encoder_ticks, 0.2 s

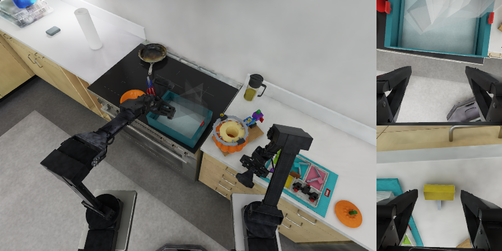R joints -10 36 49 32 -12 175, 285 -363 16, 20 -15 -97, 58 81 0, 60. L joints -25 6 13 2 40 -2, 432 108 303, 43 -18 -88, -38 -93 0, 78. Camera -99 -23 1082, 51 2 -86, 5 -100 1
1938,2461,2610,2408,1916,4036,60,1759,2121,2200,2066,2508,2028,78

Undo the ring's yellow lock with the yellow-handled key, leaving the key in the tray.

1934,2476,2603,2379,1909,4057,60,1759,2121,2200,2066,2508,2028,78
